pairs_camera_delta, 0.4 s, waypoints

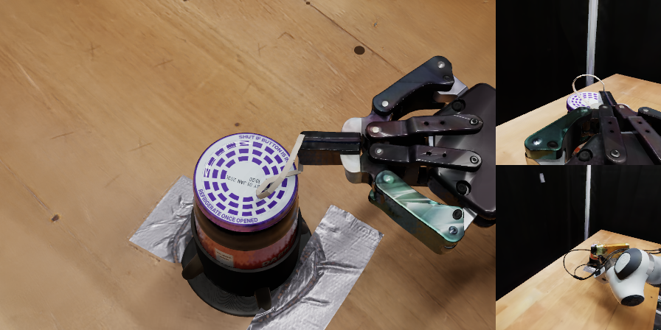R 44 -10 471, -100 -3 6, 5 -90 44, 1. Camera 572, 0 -45 -89

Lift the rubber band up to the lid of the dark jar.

position x=+4 y=-1 z=+1 rotation rx=-0.3 ry=-1.3 rz=+1.0 grip=-1
